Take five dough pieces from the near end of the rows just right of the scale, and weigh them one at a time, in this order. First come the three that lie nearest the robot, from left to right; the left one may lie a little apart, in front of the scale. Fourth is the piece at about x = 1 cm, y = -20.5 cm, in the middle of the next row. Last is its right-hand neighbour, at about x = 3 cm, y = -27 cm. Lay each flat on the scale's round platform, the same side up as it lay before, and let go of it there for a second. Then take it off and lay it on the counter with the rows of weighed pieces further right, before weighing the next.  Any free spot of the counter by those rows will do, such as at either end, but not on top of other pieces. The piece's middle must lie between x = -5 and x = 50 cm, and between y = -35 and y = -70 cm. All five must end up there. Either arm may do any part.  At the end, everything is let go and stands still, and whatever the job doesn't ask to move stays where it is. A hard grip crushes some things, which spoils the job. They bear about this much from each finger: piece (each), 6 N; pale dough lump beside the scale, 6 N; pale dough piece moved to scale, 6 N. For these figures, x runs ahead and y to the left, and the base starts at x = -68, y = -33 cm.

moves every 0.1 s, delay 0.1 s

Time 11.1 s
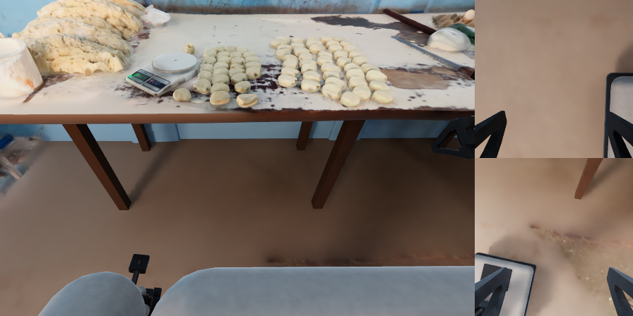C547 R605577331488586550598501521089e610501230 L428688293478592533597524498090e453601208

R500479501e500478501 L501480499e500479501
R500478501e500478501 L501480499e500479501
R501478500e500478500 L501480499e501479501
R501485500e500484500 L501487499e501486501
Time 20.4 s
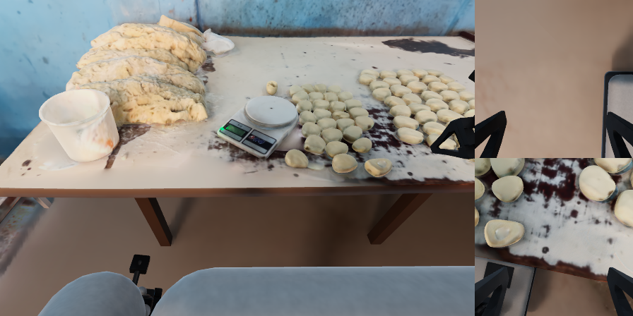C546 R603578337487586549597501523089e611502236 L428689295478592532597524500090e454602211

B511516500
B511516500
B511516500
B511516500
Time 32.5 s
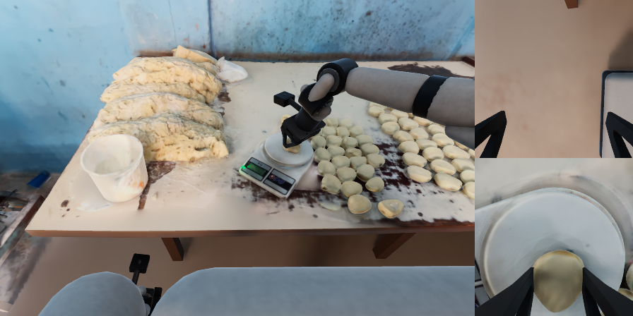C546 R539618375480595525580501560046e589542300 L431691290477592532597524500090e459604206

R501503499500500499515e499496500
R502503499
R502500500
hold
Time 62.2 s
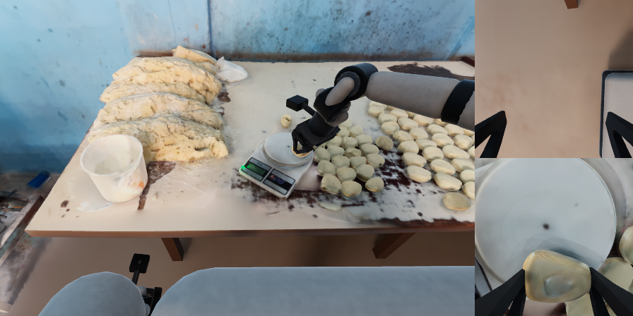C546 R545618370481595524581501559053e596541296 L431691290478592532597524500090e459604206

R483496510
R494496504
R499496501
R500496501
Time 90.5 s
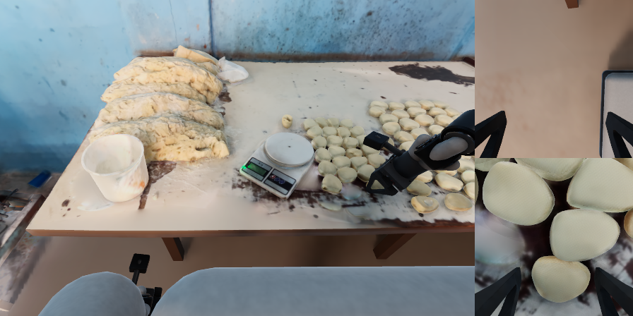C546 R594629346479595523577502564062e612522272 L431691290478592532597524500090e459604206

R502500501501500500490
hold
hold
hold
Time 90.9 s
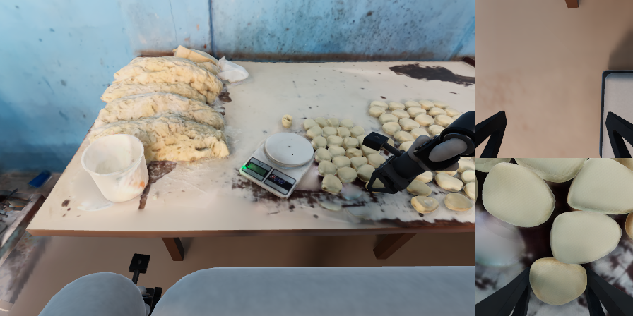C546 R594630346478595524577501564047e612523273 L431691290478592532597524500090e459604206

R501500500500500500493
R501500500500500500493
hold
hold
hold
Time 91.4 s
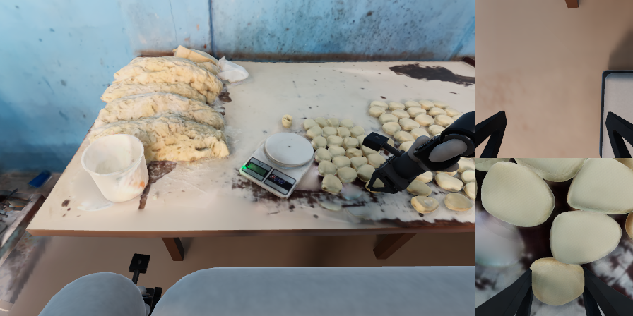C546 R594630346478595524577501564042e612522272 L431691290478592532597524500090e459604206

hold
R500494500
R500488500
R500478501
R500470501
R494462505
R488459508
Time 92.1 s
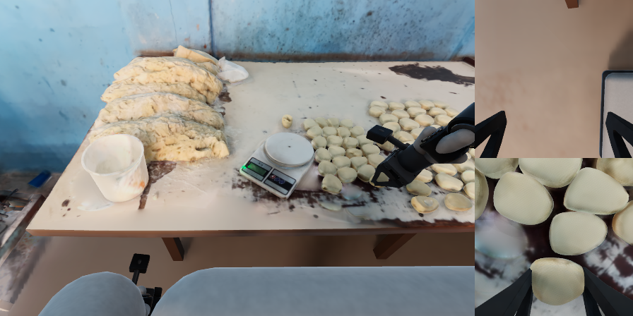C546 R594624346479595524576500565042e612520271 L431691290478592532597524500090e459604206

R464472520
R445487529
R430496536
R430503532499497501500
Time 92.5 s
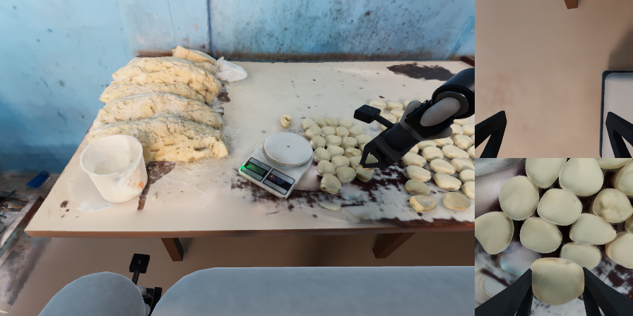C546 R581614354480595525577500563042e608517275 L431691290478592532597524500090e459604206

R435505531
R435504532
R437502529
R441502525
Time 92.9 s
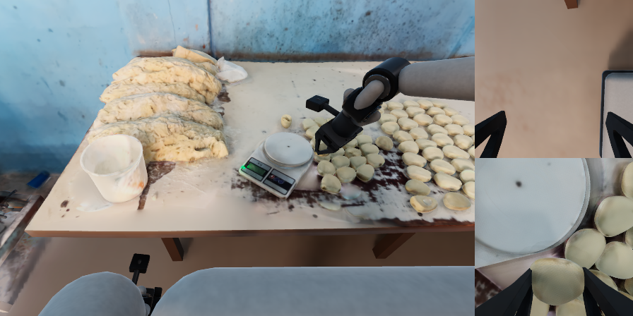C546 R556615367480595524577500564042e597525291 L431691290478592532597524500090e459604206

R456502519
R466501514500498500500
R482499507
R493498502
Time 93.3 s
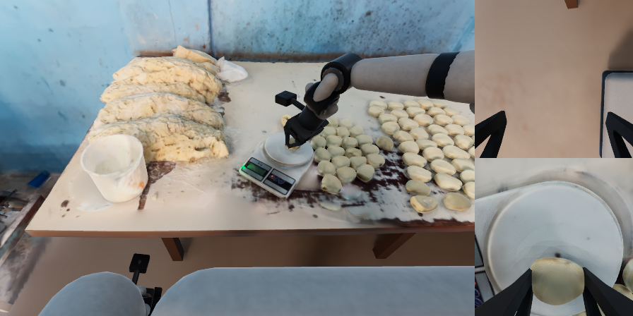C546 R541617373478595523576502565042e586530300 L431691290478592532597524500090e459604206

R498497501
R500497501
R500497501
R500497501
R499497501
R500497501
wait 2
R500503500
R500507500
R500508501
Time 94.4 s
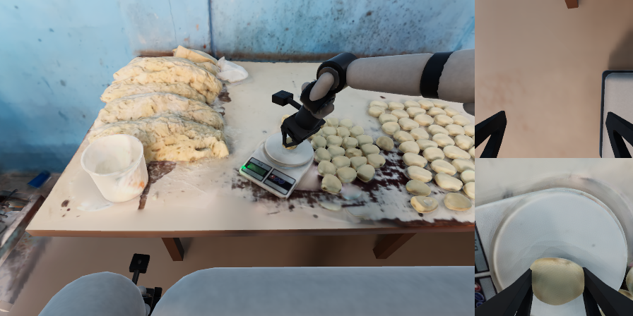C546 R539617373479595523575501566042e585530300 L431691290478592532597524500090e459604206

R500509500
R498507500
R498506500
R499504500501500500525
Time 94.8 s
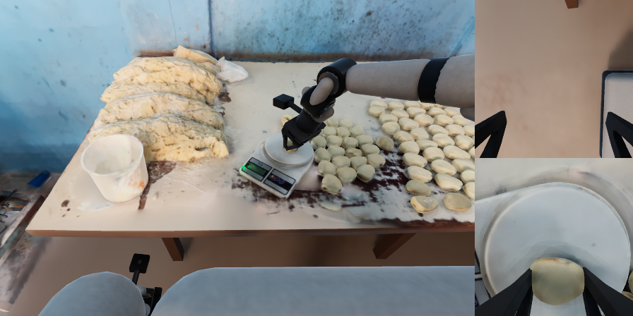C546 R540620374479595522576501565042e585532301 L431691290478592532597524500090e459604206

R499503500501500500525
R499501500500500500515
hold
R499502498
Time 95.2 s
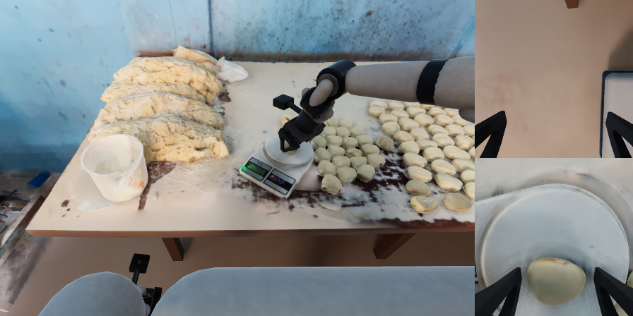C546 R540620374479595524576500565065e585532301 L431691290478592532597524500090e459604206

R499502499
hold
hold
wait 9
R500499500500500500482
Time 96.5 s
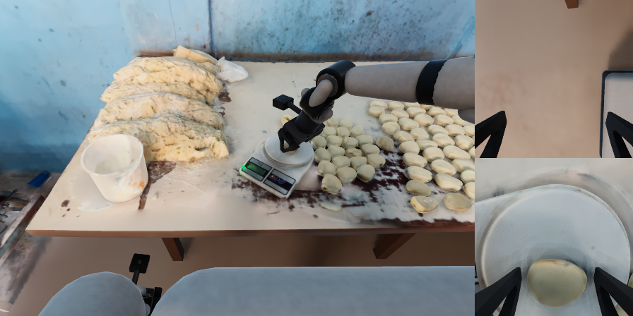C546 R540620374479595524576501565065e585532301 L431691290478592532597524500090e459604206

R500499500500500500483
R500499500500500500484
R500499500500500500494
hold
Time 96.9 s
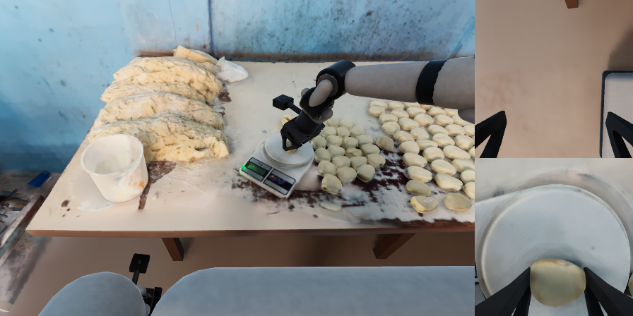C546 R540620374479595524576501565043e585532301 L431691290478592532597524500090e459604206

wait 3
R500493500
R500487500
R501480500
R500472500
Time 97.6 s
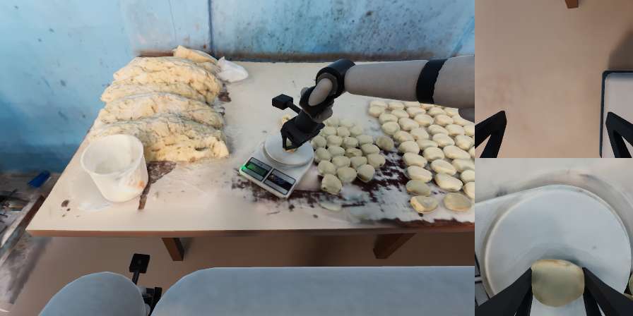C546 R539619374479595523575501566042e585531300 L431691290478592532597524500090e459604206

R519476501
R535482501
R557495500
R569501501
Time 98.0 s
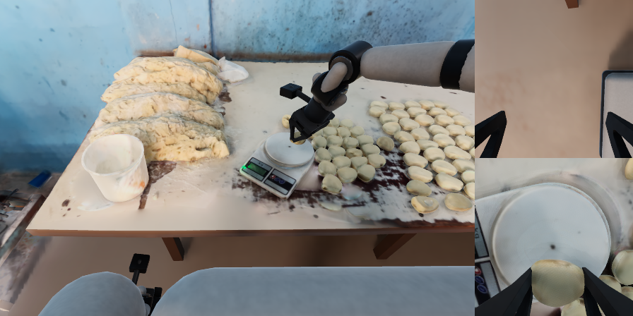C546 R546611374477595523575502566042e589526297 L431691290477592532597524500090e459604206

R576508497
R574508497
R574507498
R573508497500500500500
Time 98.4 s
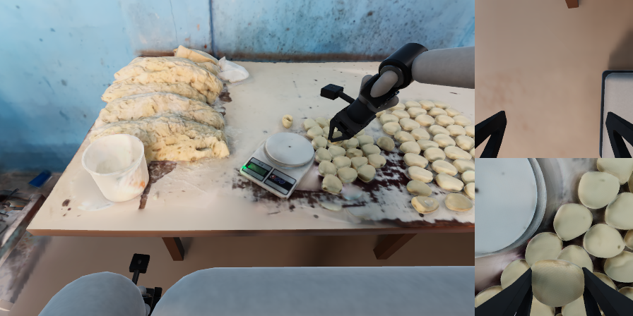C546 R573612375478594524575501566042e597524291 L431691290478592532597524500090e459604206

R572511495
R573511494
R565511495
R558512495
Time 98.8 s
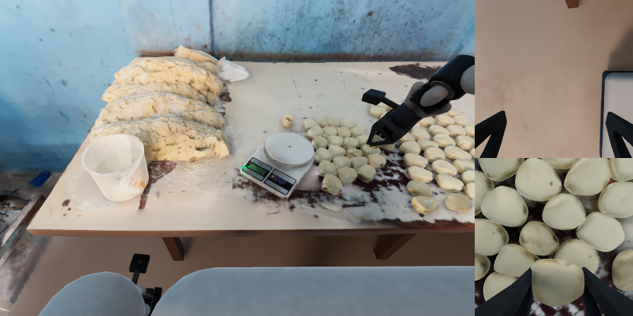C546 R602617374478595524575500567042e602525287 L431691290478592532597524500090e459604206

R541511498
R529510498
R512507499
R500503501
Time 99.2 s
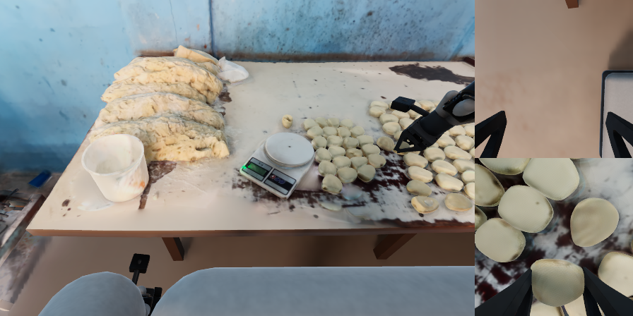C546 R620621373480595523576500565042e603530288 L431691290478592532597524500090e459604206

R495499502
R496498502
R498498501
hold
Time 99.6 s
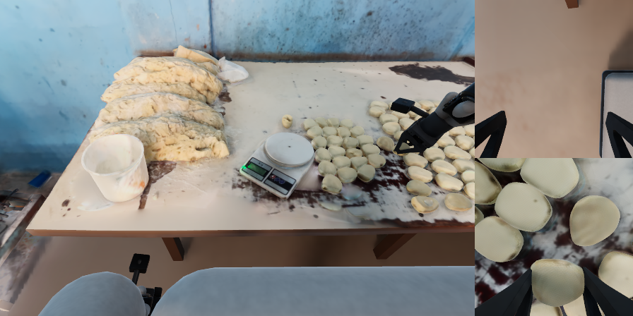C546 R620621373479595523575501566042e603531288 L431691290478592532597524500090e459604206

hold
R498504502
R496509504
R495515503500499500500
R497517501
R500515500
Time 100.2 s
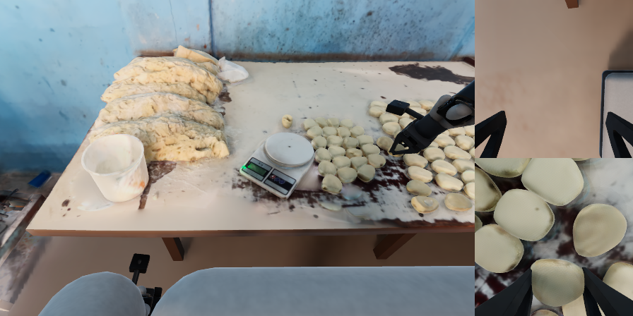C546 R618625374478595523575501567042e602533290 L431691290478592532597524500090e459604206

R501512500
R501509501
R501507501
R501504501
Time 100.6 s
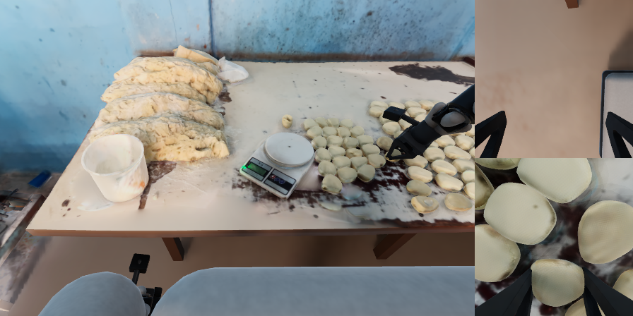C546 R618629374478595522575502567042e601536291 L431691290478592532597524500090e459604206

hold
hold
hold
hold
hold
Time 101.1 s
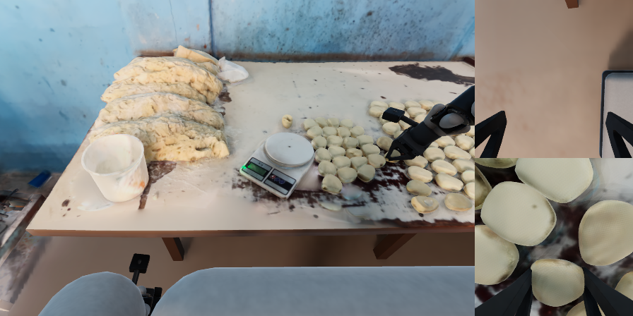C546 R618630374478595523575502567042e601536291 L431691290478592532597524500090e459604206

hold
hold
R500500500500500500515
R500499500500500500515
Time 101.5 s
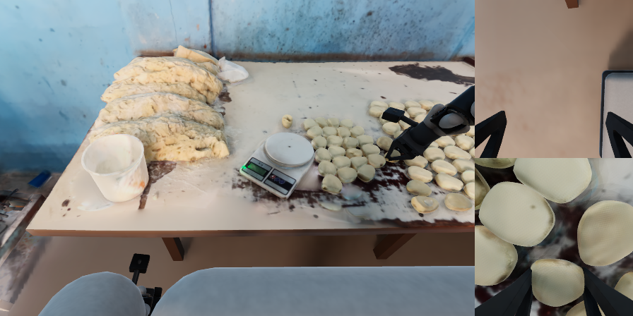C546 R618630375478595523575501567044e600536291 L431691290478592532597524500090e459604206

R500499499500500500509
hold
hold
hold
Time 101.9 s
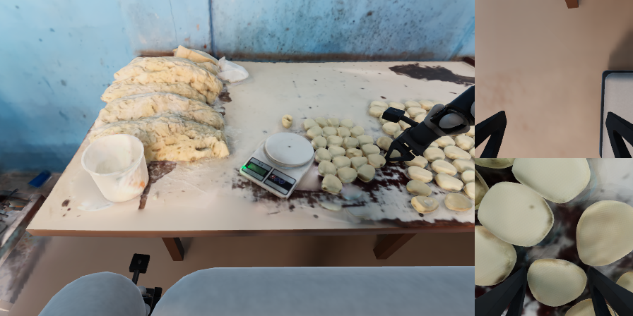C546 R618630375478595523575501567055e601536291 L431691290478592532597524500090e459604206

R499494500
R500488500
R501479500
R504471499
R504465496500500499507
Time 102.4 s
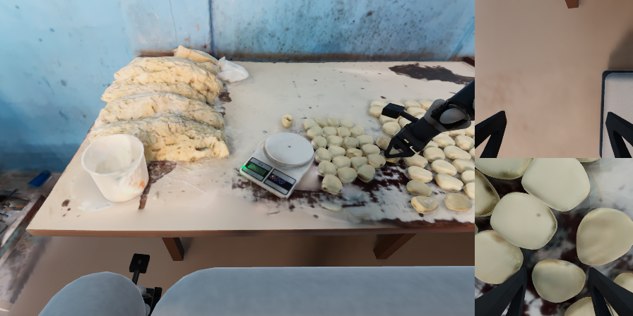C546 R617625375478595524574500567055e601533290 L431691290478592532597524500090e459604206

R503462492499500500507
R505458484499501500513
R509455477500501500510
R511455472500501500514
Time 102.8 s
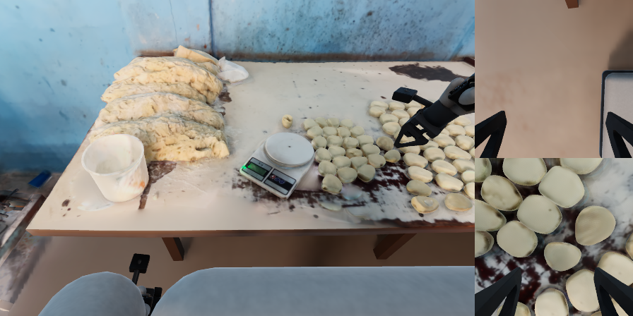C546 R617611372478595523573500568067e604523284 L431691290478592532597524500090e459604206

R512455471500502500510
R510459473500501500513
R508463475500501501508
R506472479500501501508
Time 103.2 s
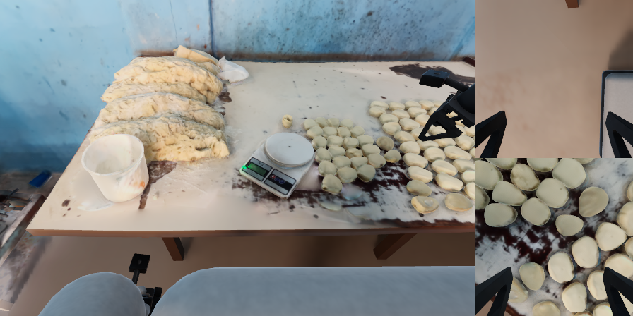C546 R620595362479595523574499568083e609512271 L431691290478592532597524500090e459604206

R505478483500501501505
R502489490
R501496495
R499500496
